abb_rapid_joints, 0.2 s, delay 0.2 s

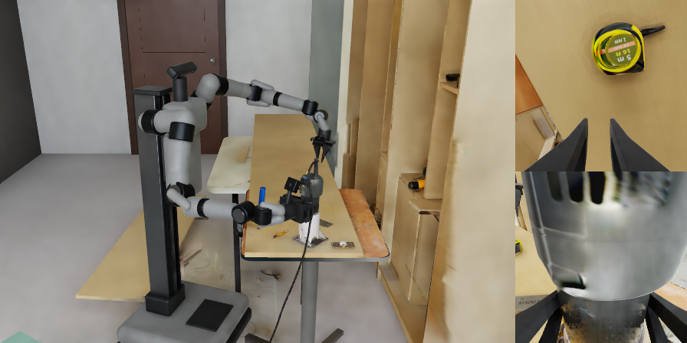R joints -6 21 16 -93 20 10 -77, 568 -206 138, 45 89 -4, 89 -45 -2, 63. L joints -54 60 -46 -87 -2 11 -86, 488 313 121, -9 -18 -98, -100 2 9, 18. Camera 908 -1659 795, -32 88 -34, 94 34 0
T_ROB_R: MoveAbsJ [-6.1,21.5,15.7,-93.1,19.8,9.9,-77.3], vmax, fine, tool0;
T_ROB_R: g_MoveTo 62.6;
T_ROB_L: MoveAbsJ [-54.3,59.5,-45.5,-86.5,-2.1,11.3,-85.5], vmax, fine, tool0;
T_ROB_L: g_MoveTo 17.7;

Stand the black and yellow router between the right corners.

T_ROB_R: MoveAbsJ [-6.5,20.6,15.4,-91.6,19.7,8.0,-77.7], vmax, fine, tool0;
T_ROB_R: g_MoveTo 21.3;
T_ROB_L: g_MoveTo 18.5;
